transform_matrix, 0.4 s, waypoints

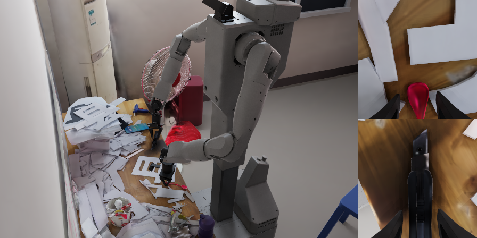R 341 -341 26, 22 42 -88, 87 -49 -1, 39. L 416 61 19, 4 -4 -100, -61 -79 1, 40. Base. Head 0 60. Camera 899 1389 1411, -32 -76 -56, -92 39 0
right matrix: 0.436 0.872 0.223 0.341 0.766 -0.490 0.416 -0.341 0.472 -0.011 -0.881 0.026; gripper: 0.039
left matrix: 0.788 -0.614 0.037 0.416 -0.613 -0.789 -0.037 0.061 0.052 0.006 -0.999 0.019; gripper: 0.040
base: 0.000 0.000 0.000
head: 0.000 1.050

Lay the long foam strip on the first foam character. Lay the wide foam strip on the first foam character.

right matrix: 0.435 0.876 0.206 0.336 0.769 -0.481 0.422 -0.330 0.469 -0.025 -0.883 0.049; gripper: 0.040
left matrix: 0.791 -0.611 0.031 0.407 -0.610 -0.791 -0.040 0.065 0.049 0.012 -0.999 0.049; gripper: 0.041
